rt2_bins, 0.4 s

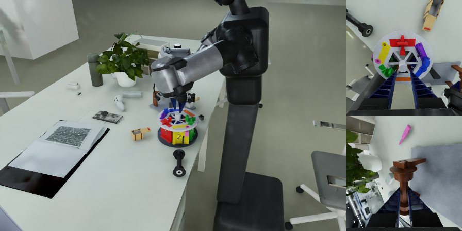R 425 -179 82, 61 -34 -71, -62 34 -70, 20. L 251 113 158, 0 0 -100, 83 -56 0, 40. Camera -52 1177 834, 25 -80 -54, -96 -29 0

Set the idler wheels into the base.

0 128 128 124 128 128 128 213 128 128 128 128 128 128 152
